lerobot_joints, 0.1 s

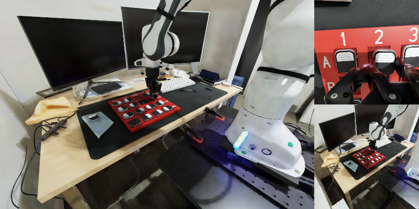R joints -1 15 5 -140 -5 154 -71, 476 38 45, -4 -2 -100, -98 19 3, 40. Camera -3 475 368, 61 -60 -52, -70 -72 1
{"j1.pos": -0.8, "j2.pos": 14.7, "j3.pos": 5.0, "j4.pos": -140.2, "j5.pos": -5.4, "j6.pos": 153.7, "j7.pos": -71.5, "grip.pos": 46}

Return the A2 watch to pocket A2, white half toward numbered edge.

{"j1.pos": -2.1, "j2.pos": 16.3, "j3.pos": 6.0, "j4.pos": -140.7, "j5.pos": -5.2, "j6.pos": 157.7, "j7.pos": -76.0, "grip.pos": 32}
